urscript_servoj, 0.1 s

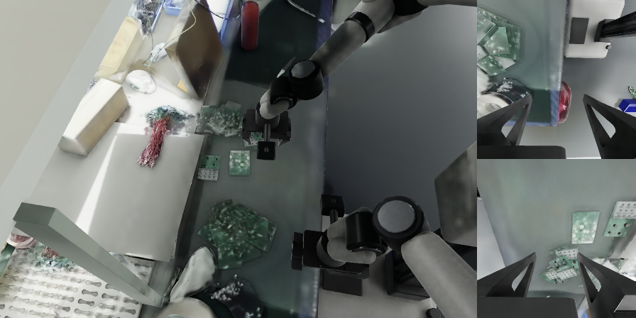R joints -52 38 -67 -100 -16 45 -69, 450 -117 82, -2 0 -100, 99 11 -1, 73. L joints -54 74 -75 -141 -6 59 -57, 295 192 140, -3 2 -100, -100 -4 3, 89. Camera 435 379 821, 9 -50 -86, -98 -18 0
servoj([-0.9054, 0.6679, -1.1749, -1.7494, -0.2792, 0.7858, -1.2002]) # right
rq_move(48) # right
servoj([-0.9345, 1.2858, -1.3097, -2.4584, -0.1004, 1.0273, -1.0018]) # left
rq_move(2) # left

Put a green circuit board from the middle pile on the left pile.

servoj([-0.8890, 0.5571, -1.1390, -1.5948, -0.3305, 0.7089, -1.2210]) # right
rq_move(46) # right
servoj([-0.9373, 1.2794, -1.3055, -2.4536, -0.0998, 1.0285, -1.0083]) # left
rq_move(3) # left
